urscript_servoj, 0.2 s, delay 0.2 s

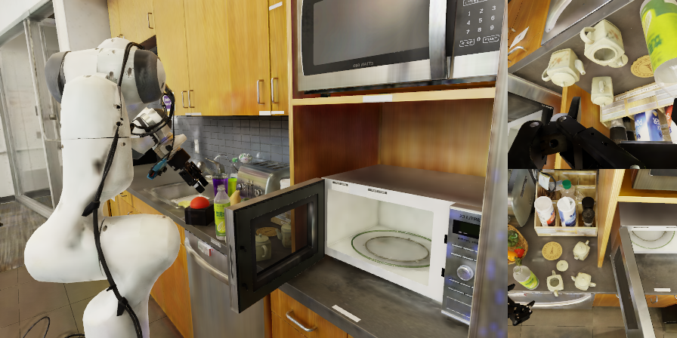R joints 51 6 -5 -113 -41 110 113, 491 305 226, 41 -46 -79, 76 65 1, 86. Camera -231 -559 504, 74 65 -19, 65 -76 -4
servoj([0.8907, 0.1057, -0.0820, -1.9738, -0.7100, 1.9165, 1.9699])
rq_move(2)

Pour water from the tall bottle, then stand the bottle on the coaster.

servoj([0.9835, 0.3651, -0.0567, -1.7422, -0.8617, 1.7429, 2.1123])
rq_move(1)
